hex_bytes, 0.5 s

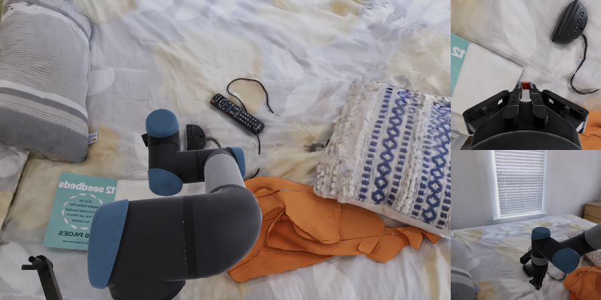R -148 1114 557, 0 100 0, 89 0 45, 15. Camera 1208, 0 86 51, 100 0 0

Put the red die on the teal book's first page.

4B43ED7C38027FFA56FF0
